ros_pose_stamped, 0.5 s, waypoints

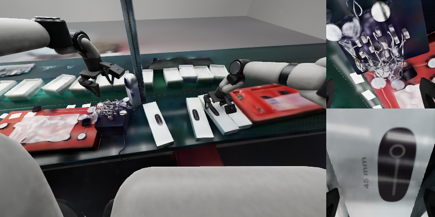R 550 -218 41, 17 4 -99, -27 96 0, 89. L 483 305 214, 0 0 -100, -95 30 0, 89. Base. Camera 63 59 519, 70 1 -72, 0 -100 -1
right_pose: {position: {x: 0.5495, y: -0.2183, z: 0.0411}, orientation: {x: -0.136, y: 0.987, z: 0.010, w: 0.085}}
right_gripper: {position: 0.0888}
left_pose: {position: {x: 0.4830, y: 0.3052, z: 0.2140}, orientation: {x: -0.592, y: 0.806, z: 0.002, w: 0.000}}
left_gripper: {position: 0.0892}
base: {forward: 0.0000, left: 0.0000, turn_left: 0.000}

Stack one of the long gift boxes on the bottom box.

right_pose: {position: {x: 0.5489, y: -0.2182, z: 0.0282}, orientation: {x: -0.136, y: 0.987, z: 0.010, w: 0.085}}
left_pose: {position: {x: 0.4828, y: 0.3052, z: 0.2140}, orientation: {x: -0.592, y: 0.806, z: 0.003, w: 0.000}}
base: {forward: -0.0002, left: 0.0001, turn_left: 0.000}
